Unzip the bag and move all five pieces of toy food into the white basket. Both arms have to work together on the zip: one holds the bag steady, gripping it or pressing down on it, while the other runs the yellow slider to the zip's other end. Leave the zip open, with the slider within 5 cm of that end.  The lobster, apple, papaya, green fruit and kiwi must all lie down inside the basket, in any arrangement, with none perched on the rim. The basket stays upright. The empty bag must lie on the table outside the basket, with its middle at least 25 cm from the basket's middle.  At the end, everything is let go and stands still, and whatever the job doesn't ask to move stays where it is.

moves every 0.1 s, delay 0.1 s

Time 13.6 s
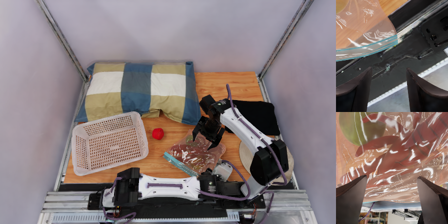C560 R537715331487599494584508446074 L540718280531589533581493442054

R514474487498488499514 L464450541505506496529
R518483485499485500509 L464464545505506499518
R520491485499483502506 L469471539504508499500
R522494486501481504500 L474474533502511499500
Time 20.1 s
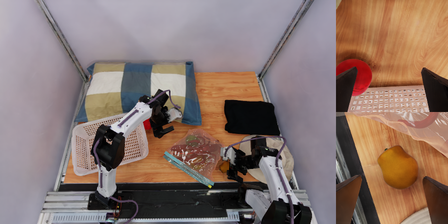C560 R568736305442581510524505597089 L486730355532595500525492404090

R495509508501503500500
R496508507501503500500
R496507506
R497507505
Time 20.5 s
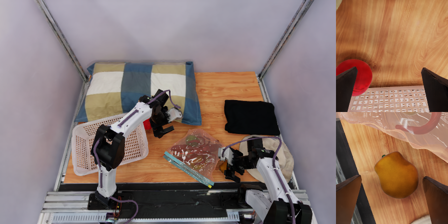C560 R567739306442581511525505597089 L486730355532595500525492403090

R496507505
R497507504
R498505504
R499503504
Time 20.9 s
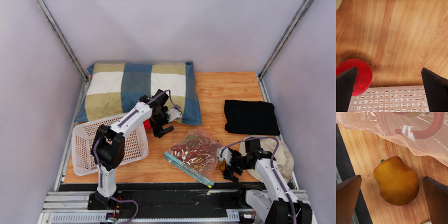C560 R566741306442580512525504597089 L486730355531595500525492403090

R500501504499502500460
R500501502499502500460
R500501502499502500460
R500500502499502500472
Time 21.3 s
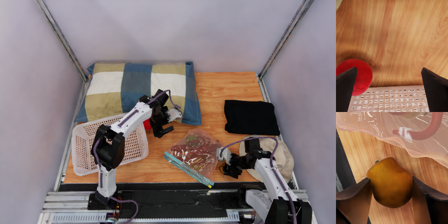C560 R566742307442580512526504596052 L486730355531595500525492403090

R500500501499501500474
R500500501499501500474
R500500501500500500474
hold
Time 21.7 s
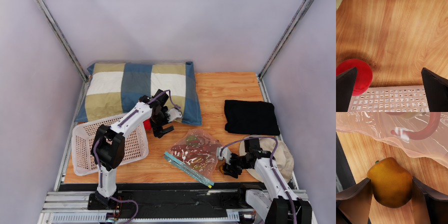C560 R566742307442580512527505596051 L486730355531595500525492403090

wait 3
R501497500 L500495499
R502495500 L501489498
R505489499 L501479495500499498500
R508482499 L499470490498498497500
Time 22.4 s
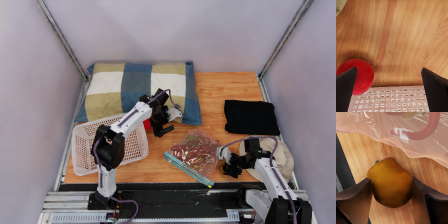C560 R565742307442580512527505596051 L487729356532595502525493403090

R511473499 L495465482496495494500
R514467497 L492458477495493489500
R513461493 L488458472493489483500
R511458490500498502490 L485461468491487478500
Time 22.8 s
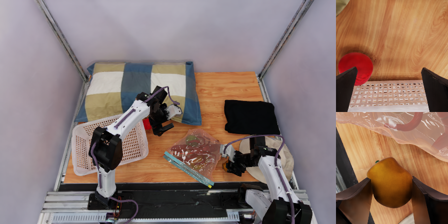C560 R569735309443581515529503596051 L486722355536593503529492405090

R502453488501498504490 L485473463488487477500
R495451487501498507490 L489482464487488477500
R490458487501498507490 L498487471489491480500
R482460489502499509490 L501486474490492480500
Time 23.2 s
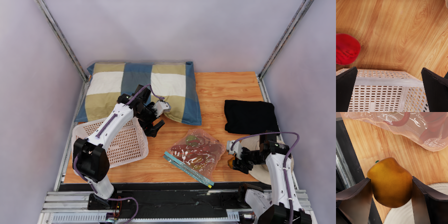C560 R572722309441579518529500596051 L479713348551586503540480411090

R475462491502500510490 L502485476490492480500
R472460494503501511490 L500485475490492480500
R466460497504502512490 L499484475490492480500
R463462499503504513490 L500483474490492480500
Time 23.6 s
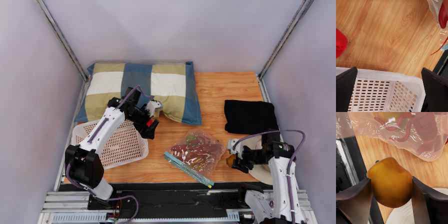C560 R566711308436574521528497596051 L476711344562578503545468417090

R461464501503505513490 L501484474489493480500
R459466507504506513490 L501484474488493480500
R459468512505508513490 L501484475488493480500
R458470516506508513490 L501485475488493480500
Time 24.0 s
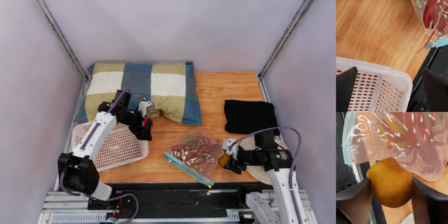C560 R554703305428566521526498597051 L474708339572569505548455424090

R459475519506510512490 L502485474487493480500
R460481523506512511490 L503484475487493480500
R459485525506513510490 L503484475486493481500
R458485529507514510490 L503485476486493481500
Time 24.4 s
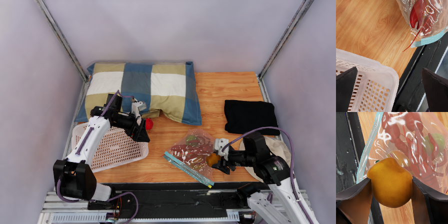C560 R540696305421557522525496597051 L472705335580560506548442434090

R457483532509514511490 L503485475486493481500
R457483533510514512490 L503486475485493481500
R456485534510514512490 L504486476485493482500
R455485533511514513490 L504485478484493483500
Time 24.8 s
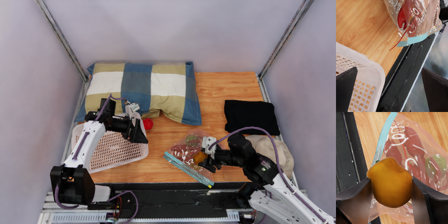C560 R526696307418551526528496596051 L471703331586550508546430446090

R454484532512513514490 L505486478484493483500
R454486532512512514490 L505487479484492484500
R454487531512512514490 L505488479483492484500
R453484531513511515490 L505488480483492485500
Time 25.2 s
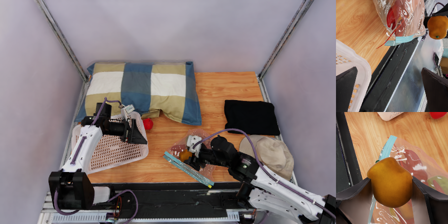C560 R512699310417547530531495595051 L471701327590543510543419460090

R452484530513511516490 L506488482483492486500
R453485529512510516490 L507490482483492487500
R456483528512510516490 L507490483483492487500
R468480524511509515490 L506491486487494489500
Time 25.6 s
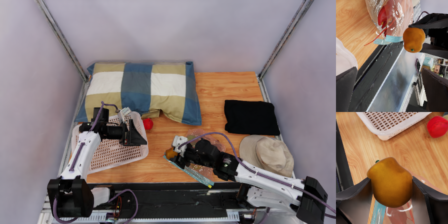C560 R498702314415540534534492594051 L471699324592538514540412476090

R472478522510509515490 L505492488488495490500
R476476520509508514490 L505494489489496491500
R477479519508508513490 L505495488490496492500
R480481517507507511490 L505496488491497492500
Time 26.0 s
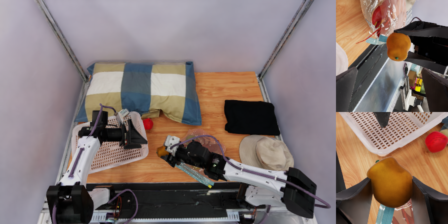C560 R489703317414533538537490592051 L472698323592535517538408488090

R483477517507507511490 L505495489492498493500
R486474516507506511490 L504497490493499493500
R486472516507506511490 L504498490494499493500
R486472515507506511490 L504499489494500494500
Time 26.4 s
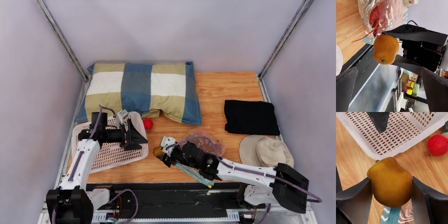C560 R485706318414531539538490592051 L473697322592535519536407495090

R485472515507506511490 L504498488495500494500
R485472514507506511490 L504497489495500494500
R488471514507506510490 L504498489496501494500
R491471514506506510490 L503498489497501495500
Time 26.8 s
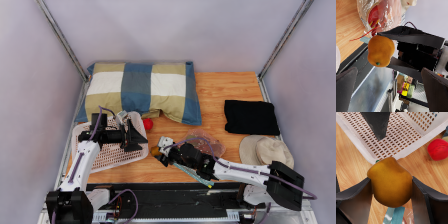C560 R482706318413529540539489592051 L473697322592534520535406499090

R494470513506506509490 L503499490498502495500
R495471513505506509490 L503499489498502495500
R495473513505505508490 L503499491498502496500
R496473512505505508490 L502498494499502497500
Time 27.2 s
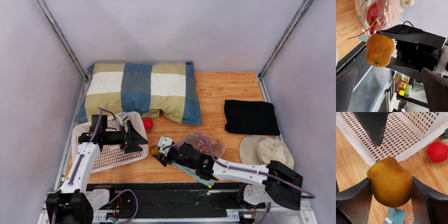C560 R481705319413527541540489591051 L473697321592533520533406501090

R496476511505504508490 L502498497
R498484508503504505490 L501499498
R500492505502502503490
R501497502
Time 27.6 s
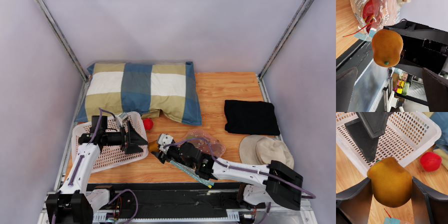C560 R480699321413520545544488589051 L474697320593530519531405501090

hold
R501502499
R501503498
R501503498
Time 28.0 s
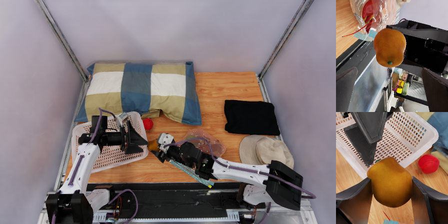C560 R480698322413519546544488589051 L474697320593530518531405501090

R501503498
R501503498
R501503498
R501503498
R501503499
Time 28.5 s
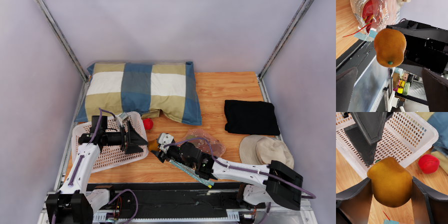C560 R480698322413519546544488589051 L474697320593530518531405500090

R501503499
R501503499
R501503499
R501503499
R501503499
R501503499
R501502500
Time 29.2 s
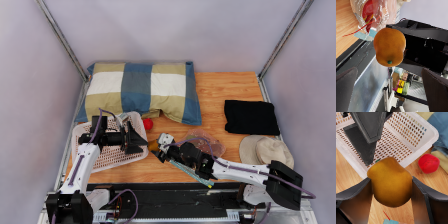C560 R480698322413519546544488589051 L474697319593530518531405500090

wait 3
L505503502
L511504503
L518507504
L521507506
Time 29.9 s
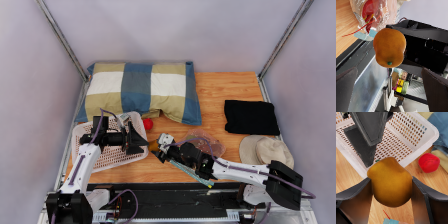C560 R480699322413519546544488589051 L475698319594530517531405502090

L520505510503497500500
L514502512503496500500
L512500513503496500500
L510499512504496500500
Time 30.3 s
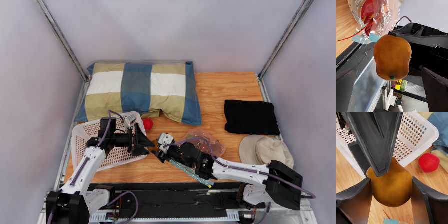C560 R480699322413519546544488589051 L481701319594531515531405503090

L511500510503497500500
L511502509502497500500
L508500509502497501500
L508501509503497501500
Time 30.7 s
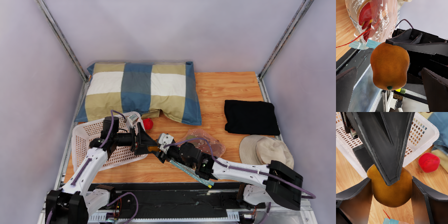C560 R480699322413519546544488589051 L484701320594530516530405502090

L508502509502497501500
L508502508502498500500
L506502507
L503502507
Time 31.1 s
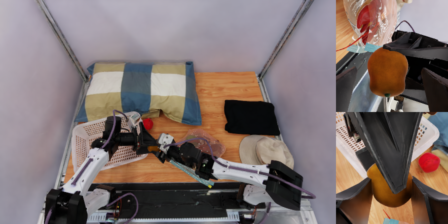C560 R480699322413519546544488589051 L485701320594530517531405501090

L502501507501497501460
L502501506501498501460
L502501506501498501460
L502501505502498500474
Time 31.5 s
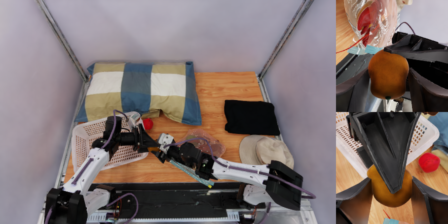C560 R480699322413519546544488589050 L486701321594531517531405502050

L502500504502499500478
L501499504502499500483
R499498500 L501498503502499500483
L500498503502499500483
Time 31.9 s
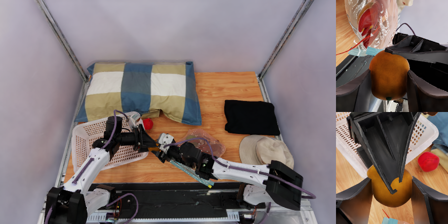C560 R481699322414520546544488589050 L486702321593531518531405502043

L500498502
L500499502
R499498499
R499499499
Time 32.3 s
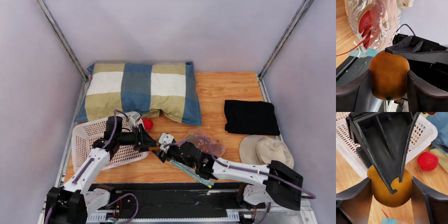C560 R481699322414520547545488588050 L486702322593531519531405501043

R499498499
R499499499
R499499498
R499499498
R499499498
R499499498
R499499498
R499499498
R499499498
R499499498
R499499499
R499499498
R499499499
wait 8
R499500499499500500518
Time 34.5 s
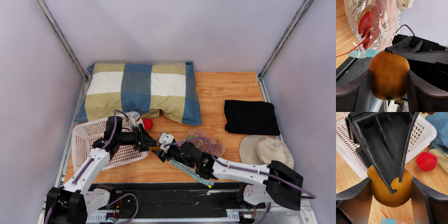C560 R481699323414520547545488588050 L486702322593530519531405501043

R499500499500500500518
R499499499500500500517
R501500503 L500500498
R501500504 L500501497
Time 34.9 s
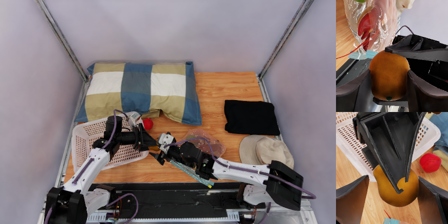C560 R480699321413519545543489590067 L486701323593530520531405499043

R501500504 L500501498
R501500503 L499501498
R503499502 L499501498
R505499501 L500501498
R510497498 L499500497
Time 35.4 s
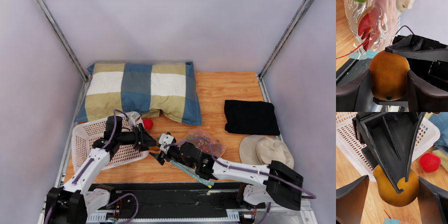C560 R480699321413519545544488589067 L486701322593530520531405499043

R515496496 L498499497
R521496492 L491498498498500501490
R526501489 L485496499499500503490
R528508490498501495500 L477496504501499507490
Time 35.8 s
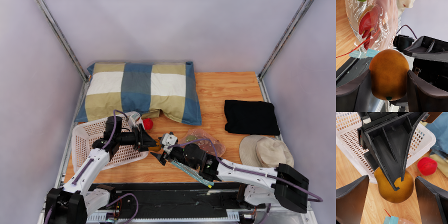C560 R483693319412515545544488589067 L485702322593531520532405500043

R530512492497502494500 L473493508503499510490
R524515499497500491510 L473496515506499515490
R519517506497499488510 L473506520505498520490
R507519520498495482513 L473517523504497525490
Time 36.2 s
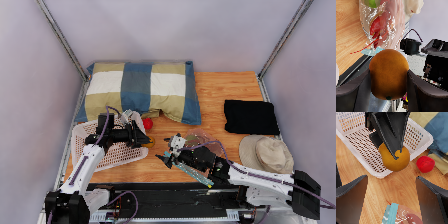C560 R489689315411513543542489590073 L478700326589539525541409496043

R499517532499492478507 L472521525505495527490
R490512542501489477505 L471520526506495528490
R487518542501486475500 L471518527506494527490
R491525531500486477500 L476513523505495522490
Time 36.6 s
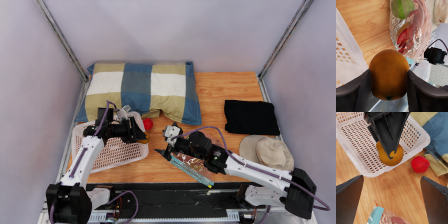C560 R486687325411524538535484592083 L471705333576557531562422492043

R493529530499485477500 L476513522504495521490
R494529531499485477500 L477512522505495521490
R494526533499486479500 L479509522505495519490
R495531535499487480500 L479509524505495519490
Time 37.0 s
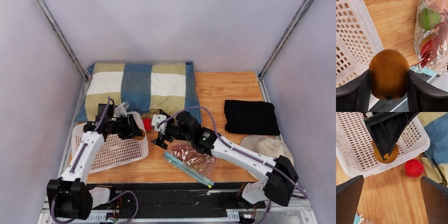C560 R479689335411538526519478596083 L464710339562569537576436492043

R498537534499486480500 L480508525506495520490
R498538534498486481500 L481507525506496519490
R500543535498486483500 L481507526506496519490
R502547532498487485500 L480506528507495519490
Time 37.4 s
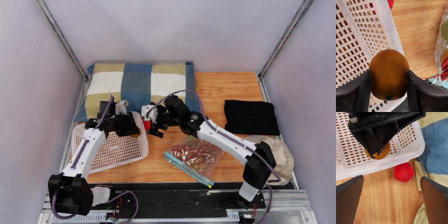C560 R473693346415549516504475597083 L458714344548577542587451493043

R504550530498487486500 L480505530508495520490
R506553527498488490500 L481505530509495520490
R508555525499489493500 L481504531510496519490
R510557522499491496500 L480504532510495519490
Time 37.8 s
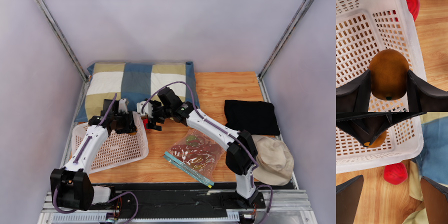C560 R471704355418556507491475596083 L453718349532583546594467494043

R509542517499493497500 L485500527508496514490
R508542516500495501500 L485507526508496513490
R508545515501495504500 L485513526508497512490
R508541514501496504500 L487514523507497511490
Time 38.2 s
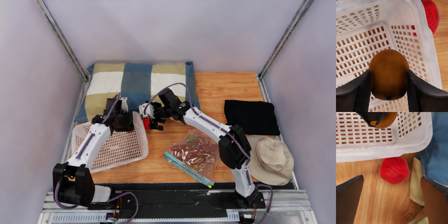C560 R471714359418557502485475596083 L448720354519584551598480495043

R510543512500498503500 L488527517504498509490
R510537510 L489534512502498507490
R509529506499499502500 L491532510502499505490
R509523506 L492529509502498503490
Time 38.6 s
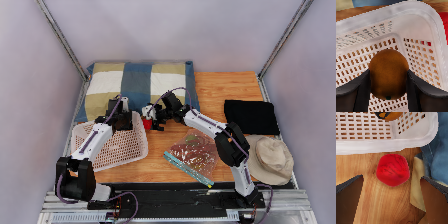C560 R472722361415553501485473595083 L445727358513583554599488495043

R510521505 L494523510503499502490
R511522505498500498500 L494520510503498501490
R512523503497500497500 L494519508502498501490
R513525503496500496500 L494517507
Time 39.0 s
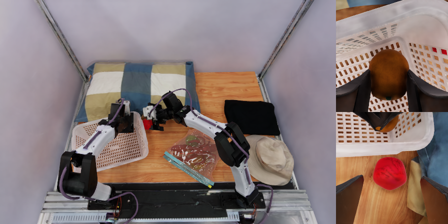C560 R471721362414550502485471594083 L445734359512583555599489494043

R513525502496500496500 L495514505
R512523502496501496500 L495514505
R509517500497500497500 L495513504
R504506498 L495513503
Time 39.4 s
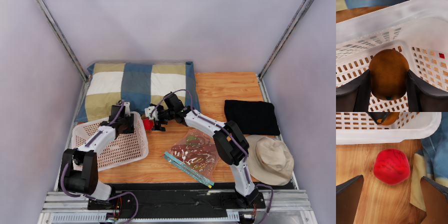C560 R473727363415552501485474595083 L445737359512582556599489494043

R500499497 L495513502
R500498497 L495511502
R500498498 L495509502
R500498499 L495507502499498501529
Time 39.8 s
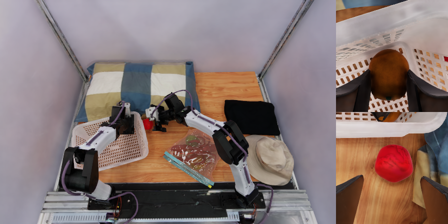C560 R474728363415553500484474595083 L444739360512582556599489494043

R499497499 L495506501499498501529
R499497500 L495506501499498501525
R499497500 L495506501
R499497500 L496505501
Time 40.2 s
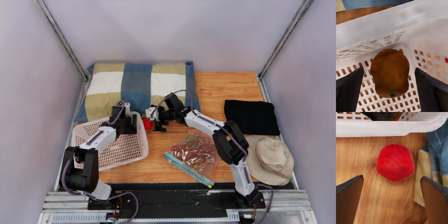C560 R474728363416554500484475595083 L444740360512582556599489494071

R499497500 L497504500
R499497500 L498501500
R499497500
R499497500
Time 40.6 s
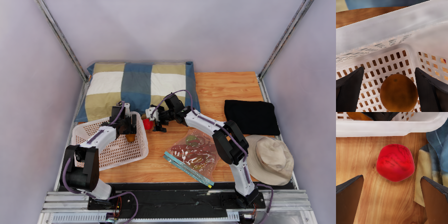C560 R474728363416554500484475595083 L443741360511582556599490495071

R499497501
R499497500
R499497500
R499497501
R499497501
R499497501
R499497501
R500497501
R500497501
R499497501
R499497501
R499497501
R500497501
R499497501
R499498501
R499498501
R500498501
R500498501
R500498501
R499498501
R499498501
R499498501
hold
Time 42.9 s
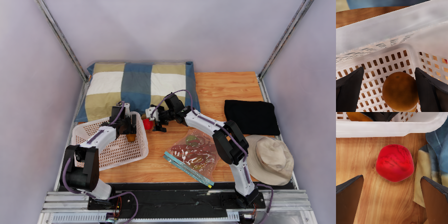C560 R474728363415553500484475595083 L443741360511582556599490495071

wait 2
R497504501 L500496499
R494508502 L500493497
R488516504 L499482494
R484525506 L499472491
R483533505 L499459489500500499509
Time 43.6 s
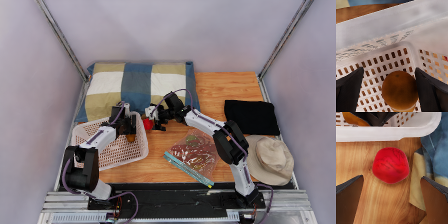C560 R473726364414552501484472595083 L443740359511583555599490495071

R485542503497501497500 L500451488501500498509
R491539501496502496500 L500458493501500498507
R492535503497503497500 L503458489499501495512
R491531504497503497500 L506461484496502491512
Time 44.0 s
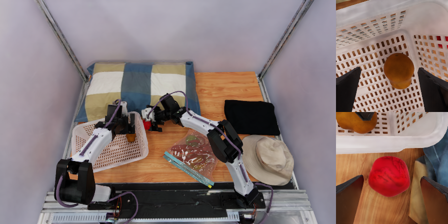C560 R468731365414551500483472594083 L442729355511582556599490496081

R491531504498503498500 L511462479493504485508
R492533502497502497500 L517461476492506479500
R496531500496502497500 L522465473491508475500
R498528501496502497500 L526468470489509473500
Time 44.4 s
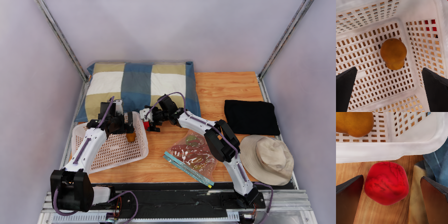C560 R465733366414551500483471594083 L443721350520583551598479496091

R500524501497502497500 L528469469489510472500
R500523501497502497500 L529466469490510471500
R501524500497502497460 L529464470491510470500
R501524500497502496460 L530463469491510469500
